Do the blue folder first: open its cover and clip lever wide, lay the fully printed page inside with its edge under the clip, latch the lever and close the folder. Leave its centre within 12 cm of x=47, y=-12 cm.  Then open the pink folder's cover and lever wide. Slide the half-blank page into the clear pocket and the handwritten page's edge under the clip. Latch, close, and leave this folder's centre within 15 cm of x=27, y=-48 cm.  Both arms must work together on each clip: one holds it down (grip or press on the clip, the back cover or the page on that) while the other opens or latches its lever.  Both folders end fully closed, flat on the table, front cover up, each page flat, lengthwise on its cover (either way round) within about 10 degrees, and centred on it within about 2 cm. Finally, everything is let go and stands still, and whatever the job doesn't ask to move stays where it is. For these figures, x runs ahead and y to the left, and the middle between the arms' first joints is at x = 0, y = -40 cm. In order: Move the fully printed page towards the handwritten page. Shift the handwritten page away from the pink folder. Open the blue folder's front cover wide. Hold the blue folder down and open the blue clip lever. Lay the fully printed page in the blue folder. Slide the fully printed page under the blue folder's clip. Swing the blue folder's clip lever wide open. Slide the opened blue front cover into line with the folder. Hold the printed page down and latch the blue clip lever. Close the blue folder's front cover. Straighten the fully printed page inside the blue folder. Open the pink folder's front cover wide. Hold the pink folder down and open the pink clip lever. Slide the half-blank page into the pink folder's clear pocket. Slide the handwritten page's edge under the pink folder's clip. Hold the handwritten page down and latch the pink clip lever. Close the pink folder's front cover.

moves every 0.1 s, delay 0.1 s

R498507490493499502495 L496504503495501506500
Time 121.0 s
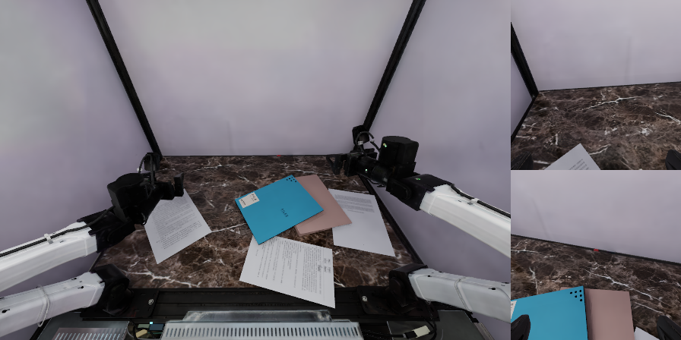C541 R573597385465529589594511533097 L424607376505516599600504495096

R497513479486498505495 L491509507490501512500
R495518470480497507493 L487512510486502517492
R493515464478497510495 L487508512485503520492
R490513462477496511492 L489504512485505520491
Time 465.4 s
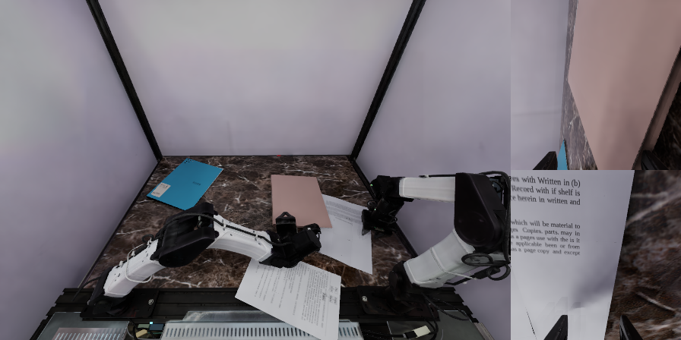C541 R608665346496600497592503462039 L531657363513537592514591461061

R502502498502507500500
R502499502503506499500
R502496505504504499500
R501495506504503499500
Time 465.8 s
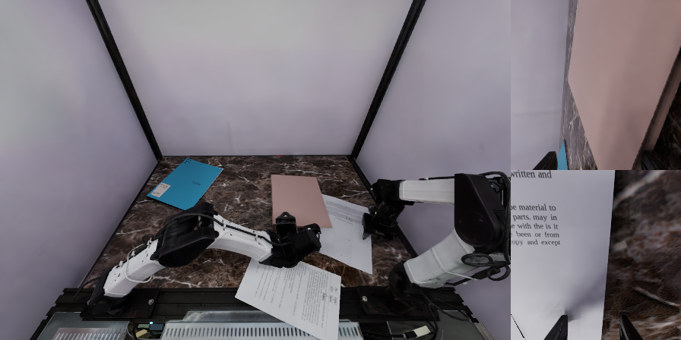C541 R608666343495600495591502458039 L531657363513537592514591461061

R501495505504503500500
R501495505503503500500
R500495505503502500500
R500495505503502500500
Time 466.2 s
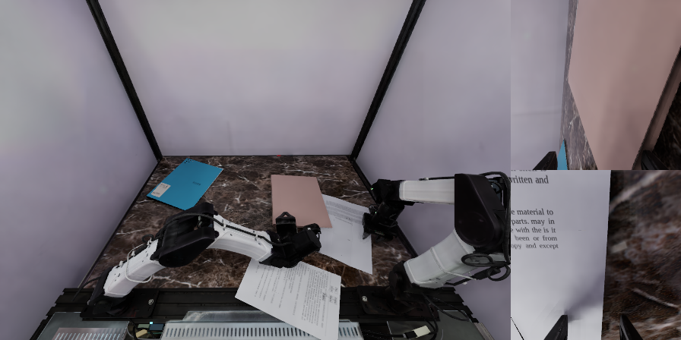C541 R608666344496600496590502457039 L531657363513537592514591461061

R500495504503501500500
R500496503
R500498502
hold
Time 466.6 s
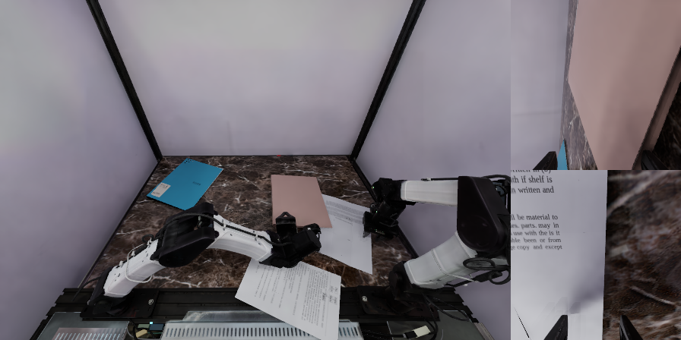C541 R608665344496600498590503456039 L531657363513537592514591461061

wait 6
R499503501
R500505501
R500508501
R500511500
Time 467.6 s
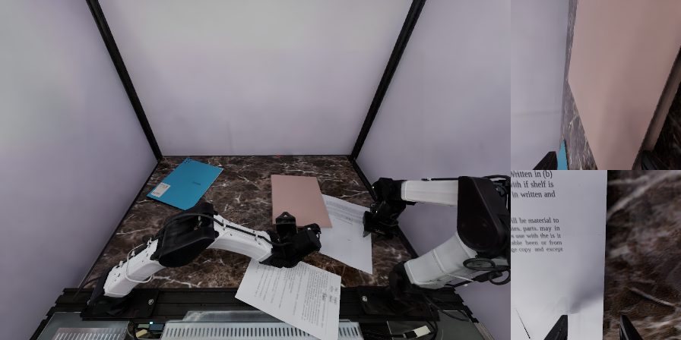C541 R609665345496600499589503455039 L531657363513537592514591461061

R499513498
R499514496
R499515494
R499514494
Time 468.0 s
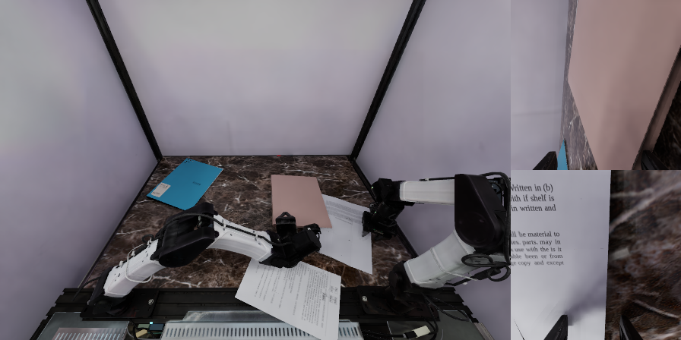C541 R609667346496600500589503455039 L531657363513537592514591461061

R499512494
R500500500500500500500
hold
R500499500
R500498499
hold
R500499499500500500461
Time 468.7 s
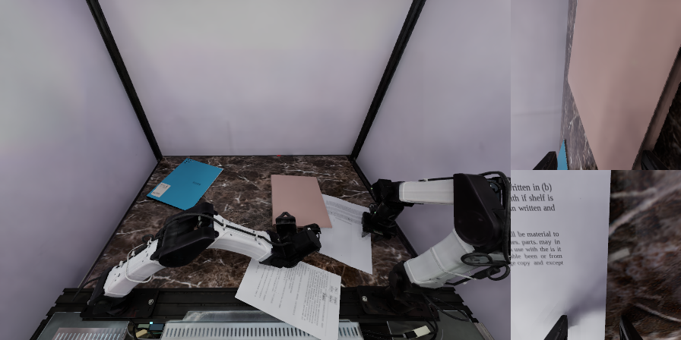C541 R609668346496600500589503455039 L531657363513537592514591461061

R500499499500500500461
R501499499499500499479
R500500499500500500493
R499500499500500500493
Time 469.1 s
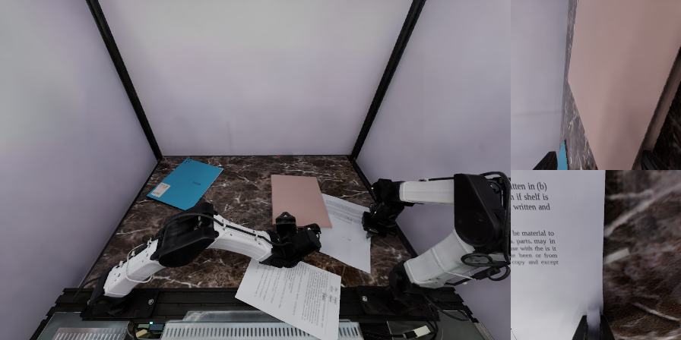C541 R609667346497600501589503455008 L531657363513537592514591461061

R499500499500500500493
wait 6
R500495499499500498493
R500491499497500496493
R499486499496500493493
R499480502495499490493
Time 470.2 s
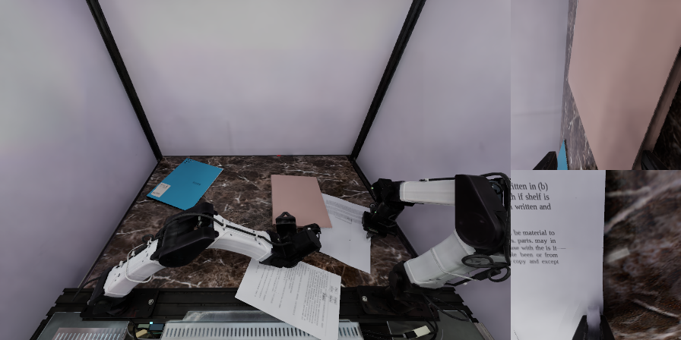C541 R609667346498600500589502454008 L531657363513537592514591461061

R499475503495499487493
R499471502494500485493
R499469500492501483493
R499468500491502481493
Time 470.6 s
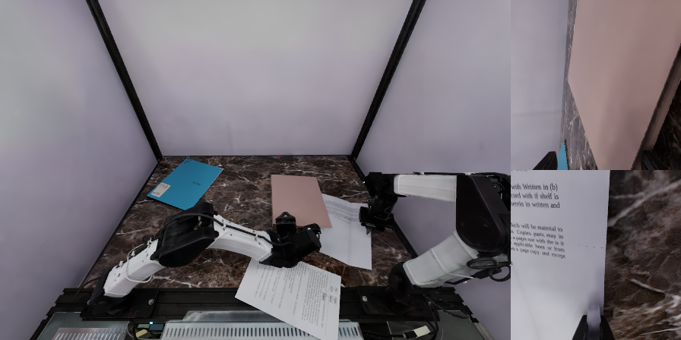C541 R607660348508600496590491457008 L531657363513537592514591461061

R500468499490502480493
R501471496488503479493
R501474495488503479493
R501474495488503479493
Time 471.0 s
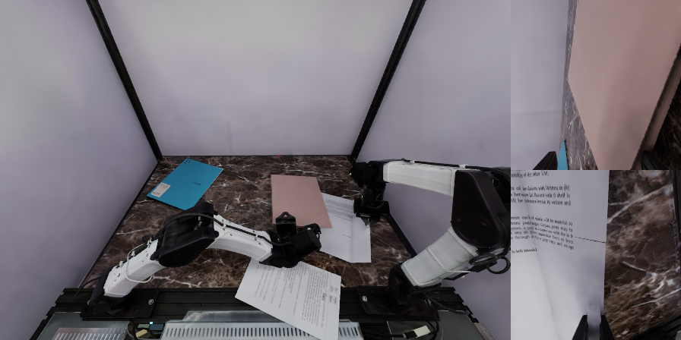C541 R604650350522597492588476458008 L531657363513537592514591461061

R501475496489502479493
R500475496489502479493
R504481495492501483493
R507487494494501487493
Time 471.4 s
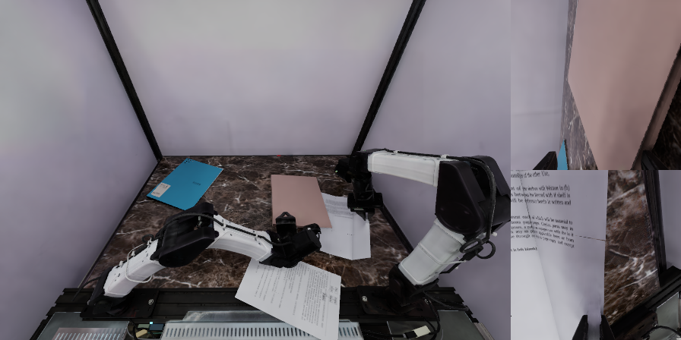C541 R601644351534593485583463459008 L531657363513537592514591461061

R509493494495501491493
R508495496496500493493
R507496499497499494493
R506497500497499495493
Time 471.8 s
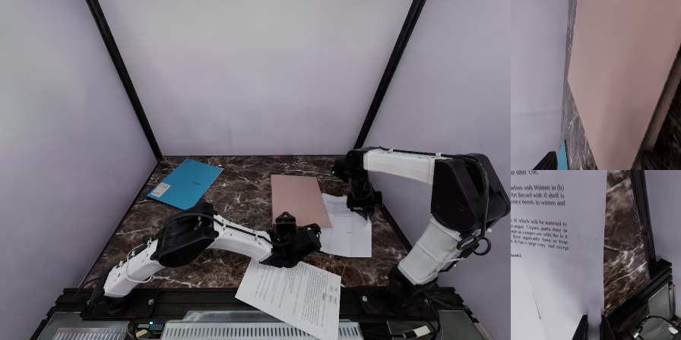C541 R601642350540590482580456459008 L531657363513537592514591461061

R505498500497499496493
R503499500498499497493
R502499500
hold
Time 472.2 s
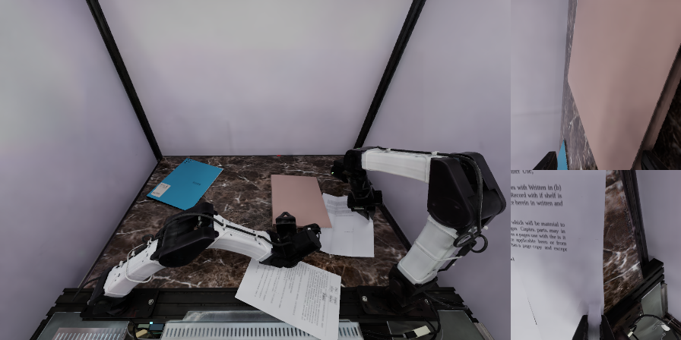C541 R602641350544588480578452460008 L531657363513537592514591461061

hold
hold
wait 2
R505511499503500507493
R510522498506500513493
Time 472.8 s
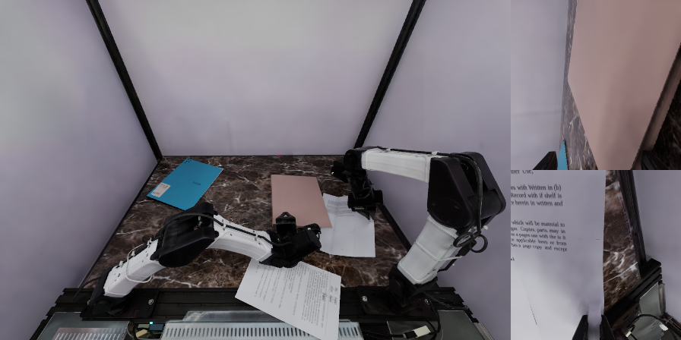C541 R603641350545587480578451461008 L531657363513537592514591461061

R514533497508500519493
R515536499511500523493
R509537507514498526493
R505540512515496526493
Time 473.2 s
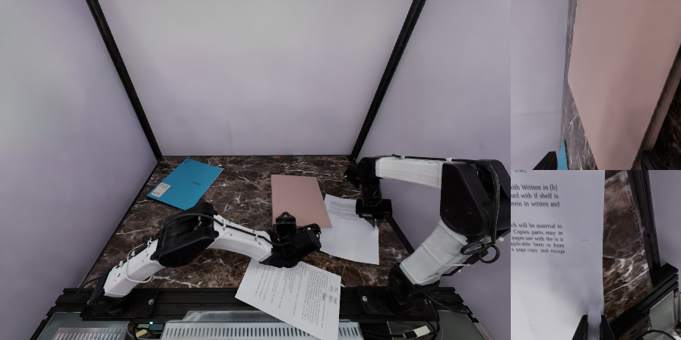C541 R609649346533593481581462456008 L531657363513537592514591461061

R501537514515495525493
R499533516515495522493
R496526517514495520493
R495522517514495518493
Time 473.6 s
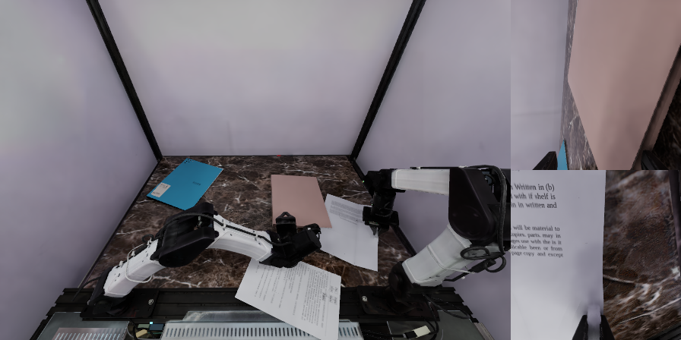C541 R612660345514598487586481453008 L531657363513537592514591461061

R494518515513495516493
R494517512512496515493
R493511511510496511515
R494507510508497509515
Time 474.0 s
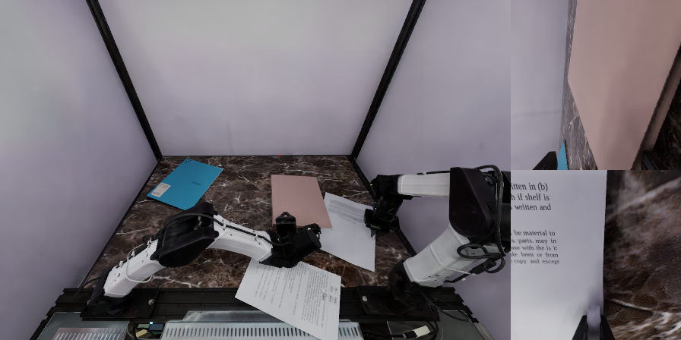C541 R613665347503600494588494453008 L531657363513537592514591461061

R494504509507497506513
R495503506506498505500
R495503504505498505500
R496503503504499505500
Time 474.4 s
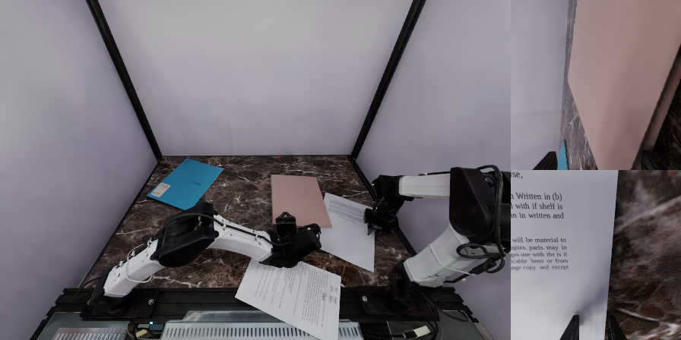C541 R612666348500600497589498454021 L531657363513537592514591461061

R497502503504499504500
R498500504504499502500
R498499503503499501500
R499498503
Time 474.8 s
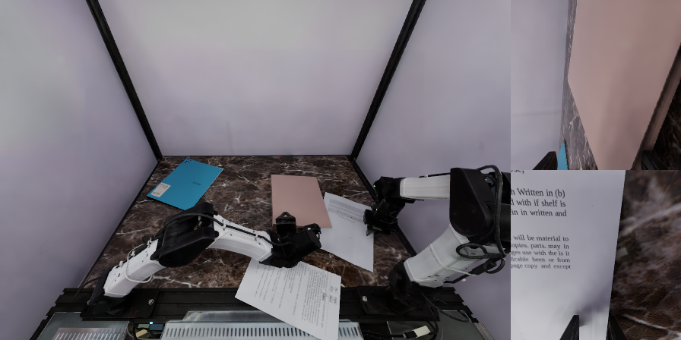C541 R612667348497600499589502455021 L531657363513537592514591461061

R500489502
R500480500
R500468500
R501458502
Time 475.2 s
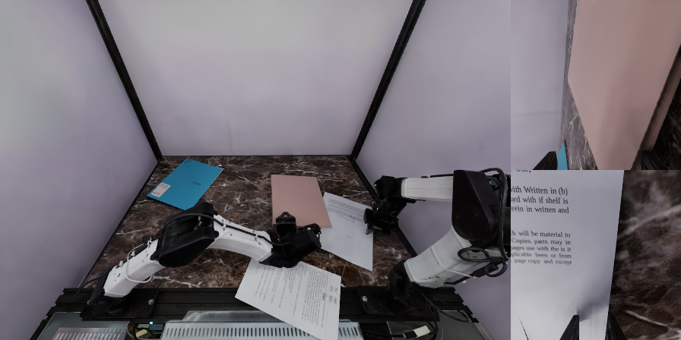C541 R611665349496600501589504456021 L531657363513537592514591461061

R492461511500503499506
R482468516500506499506
R479479515499508500500
R474486519500510500508
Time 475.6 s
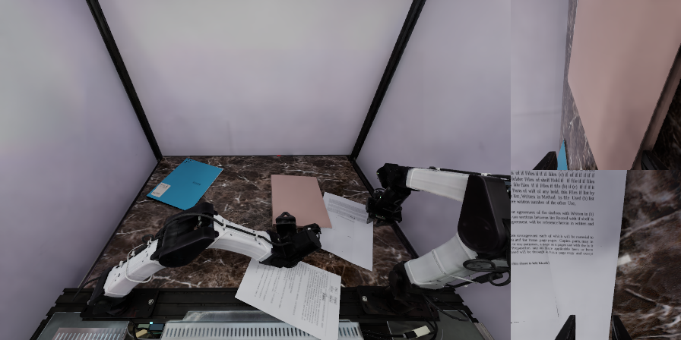C541 R609654354497600506589506455027 L531657363513537592514591461061

R475491523500514499508
R471494529501515499505
R469496534503516499508
R471497536504517499508
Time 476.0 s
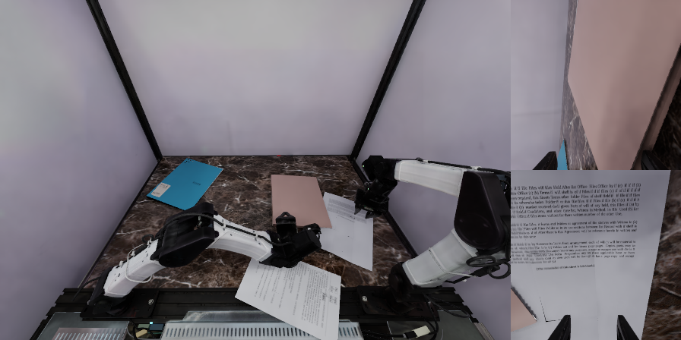C541 R600651361496599509586508450036 L531657363513537592514591461061

R472497538506518499505
R472497541507518499508
R472497542508518499508
R472497544508517500505
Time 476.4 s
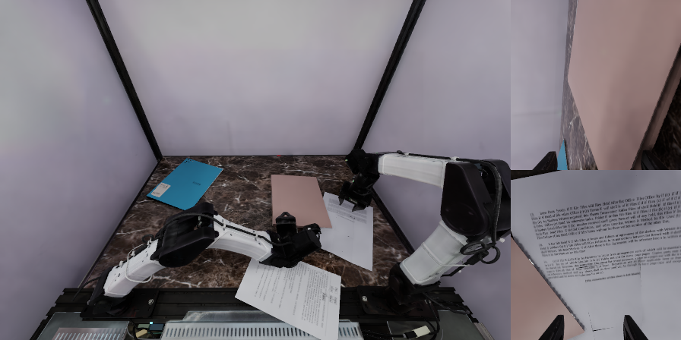C541 R589650370495599514579512440047 L531657363513537592514591461061

R472498544508517500508
R471498544508517501508
R470498543508517501505
R470497543508517502508
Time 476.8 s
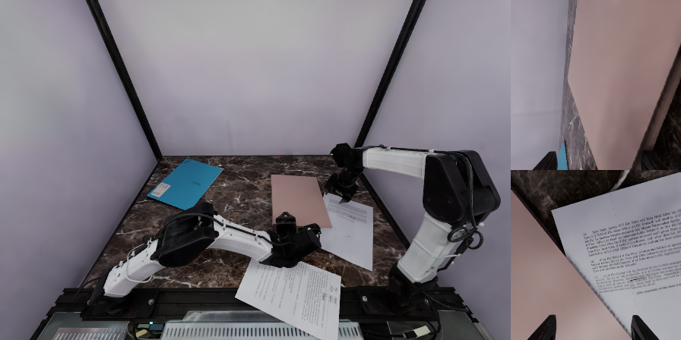C541 R580650382495598521571518432057 L531657363513537592514591461061

R470497543508517502508
R470497543508516503505
R469498543508516503508
R469498542508516504508
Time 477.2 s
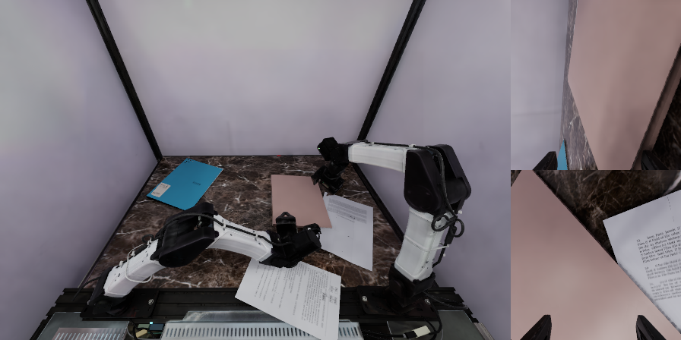C541 R570649393493596528562526426065 L531657363513537592514591461061

R468498542508516504505
R468498542507516505508
R468498542507515505508
R468498541507515506505
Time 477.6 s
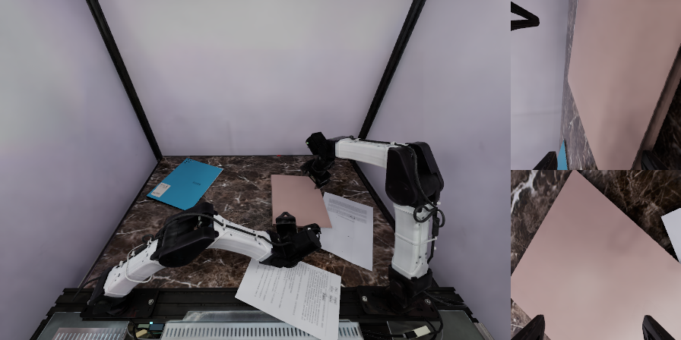C541 R559648404490593535551535421076 L531657363513537592514591461061

R468502539506515506508
R468505539506515507508
R467507539505515507506
R468512538505514507508
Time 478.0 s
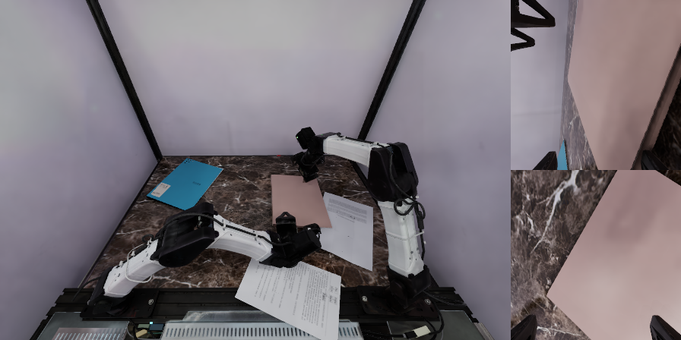C541 R549647416487590541539543419086 L531657363513537592514591461061

R468514536505513507508
R471515531504512507505
R476513525503511506500
R482515519503509504500
